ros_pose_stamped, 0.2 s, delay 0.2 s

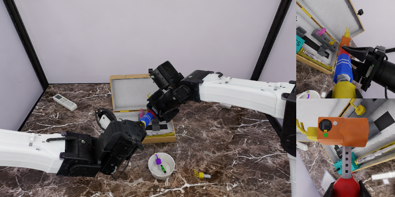R 353 -13 153, 42 41 -81, -49 -64 -58, 30. L 239 31 200, 86 -34 -38, 18 -49 85, 30. Camera -169 -1 663, 76 0 -65, 0 -100 -1
right_pose: {position: {x: 0.3529, y: -0.0133, z: 0.1534}, orientation: {x: -0.897, y: 0.317, z: -0.134, w: 0.277}}
right_gripper: {position: 0.0299}
left_pose: {position: {x: 0.2389, y: 0.0313, z: 0.2001}, orientation: {x: 0.763, y: 0.324, z: 0.400, w: 0.390}}
left_gripper: {position: 0.0296}

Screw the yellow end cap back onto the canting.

right_pose: {position: {x: 0.3520, y: -0.0124, z: 0.1533}, orientation: {x: -0.898, y: 0.315, z: -0.129, w: 0.279}}
right_gripper: {position: 0.0174}
left_pose: {position: {x: 0.2447, y: 0.0313, z: 0.1953}, orientation: {x: 0.808, y: 0.173, z: 0.473, w: 0.306}}
left_gripper: {position: 0.0184}
